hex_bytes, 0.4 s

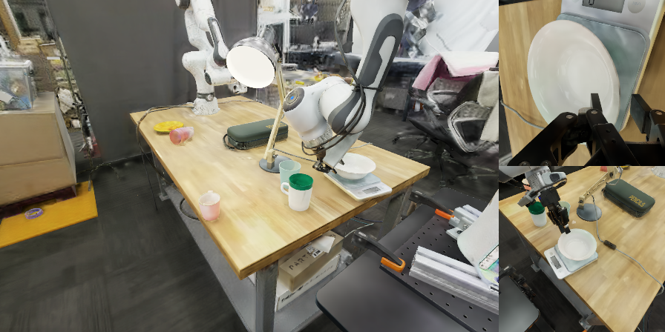R 297 423 747, 55 77 32, -66 64 -40, 35. Camera 508, -1 49 87, 100 2 0

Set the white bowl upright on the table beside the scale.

7FF7FF8927F680680196B
